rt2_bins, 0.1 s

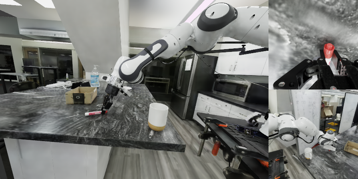R 791 -17 21, 29 23 -93, -64 77 -1, 18. Camera 503 425 273, 23 -95 -21, -97 -25 8

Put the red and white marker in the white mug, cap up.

0 124 128 147 120 137 127 255
